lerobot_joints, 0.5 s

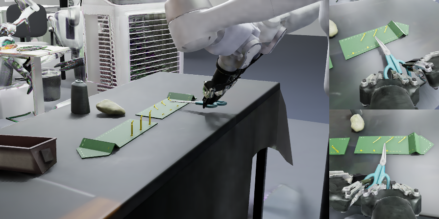R joints -5 28 -55 120 113 -20 53, 452 -160 42, 49 16 -86, 15 -98 -9, 11. L joints -8 -67 68 -106 -114 15 -62, 456 -98 39, 48 -31 -82, -43 -90 9, 21. Camera -113 1164 433, 48 -83 -28, -87 -50 0
{"right_j1.pos": -4.9, "right_j2.pos": 28.3, "right_j3.pos": -54.9, "right_j4.pos": 120.0, "right_j5.pos": 112.9, "right_j6.pos": -20.5, "right_j7.pos": 53.3, "right_grip.pos": 12, "left_j1.pos": -8.1, "left_j2.pos": -66.8, "left_j3.pos": 68.1, "left_j4.pos": -106.1, "left_j5.pos": -114.0, "left_j6.pos": 15.1, "left_j7.pos": -61.7, "left_grip.pos": 24}

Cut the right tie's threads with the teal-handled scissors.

{"right_j1.pos": -4.0, "right_j2.pos": 29.5, "right_j3.pos": -54.5, "right_j4.pos": 117.6, "right_j5.pos": 113.5, "right_j6.pos": -21.8, "right_j7.pos": 52.8, "right_grip.pos": 0, "left_j1.pos": -10.0, "left_j2.pos": -62.5, "left_j3.pos": 66.5, "left_j4.pos": -112.9, "left_j5.pos": -116.6, "left_j6.pos": 14.9, "left_j7.pos": -65.4, "left_grip.pos": 24}
